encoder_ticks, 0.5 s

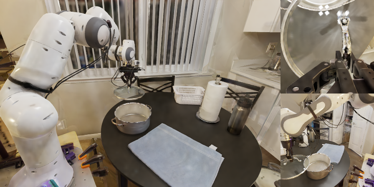R joints 19 34 18 -90 -10 125 -13, 580 396 215, 1 3 -100, -81 59 1, 15. Camera 91 -482 628, 51 75 -43, 83 -56 1
2268,2438,2251,1020,1935,3467,1895,15

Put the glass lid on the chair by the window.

2350,2634,2241,1306,1889,3361,1866,0
